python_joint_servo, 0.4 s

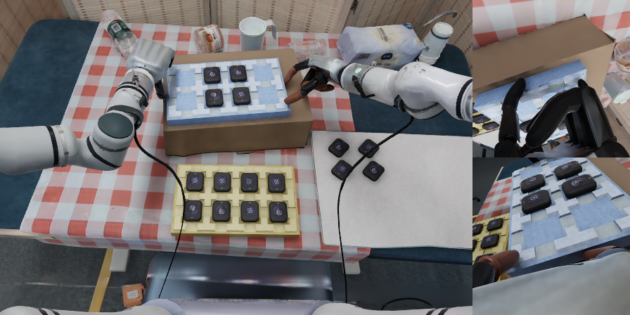R joints 59 -80 25 -66 -15 6 -21, 536 -123 135, -8 85 -51, 96 -8 -27, 69, tips -6 81 137, -11 137 158, -17 76 90, -33 82 79, -47 83 64. L joints -50 -95 -37 -79 25 53 80, 563 174 137, 22 -40 -89, 96 -8 27, 75, tips 30 82 134, 44 145 144, 33 86 79, 49 84 69, 60 88 52. Camera 13 15 723, 50 -2 -87, 0 -100 2
right.servo_j([1.027, -1.399, 0.435, -1.150, -0.256, 0.107, -0.371])
right.gripper.move(0.069)
right.move_thumb(-0.006, 0.081, 0.137)
right.move_index(-0.011, 0.137, 0.158)
right.move_middle(-0.017, 0.076, 0.090)
right.move_ring(-0.033, 0.082, 0.079)
right.move_little(-0.047, 0.083, 0.064)
left.servo_j([-0.880, -1.664, -0.646, -1.383, 0.434, 0.919, 1.393])
left.gripper.move(0.075)
left.move_thumb(0.030, 0.082, 0.134)
left.move_index(0.044, 0.145, 0.144)
left.move_middle(0.033, 0.086, 0.079)
left.move_ring(0.049, 0.084, 0.069)
left.move_little(0.060, 0.088, 0.052)

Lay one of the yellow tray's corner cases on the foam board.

right.servo_j([0.998, -1.361, 0.467, -1.145, -0.287, 0.035, -0.366])
right.gripper.move(0.050)
right.move_thumb(-0.006, 0.086, 0.132)
right.move_index(-0.013, 0.129, 0.157)
left.servo_j([-0.803, -1.584, -0.635, -1.448, 0.470, 0.876, 1.356])
left.gripper.move(0.074)
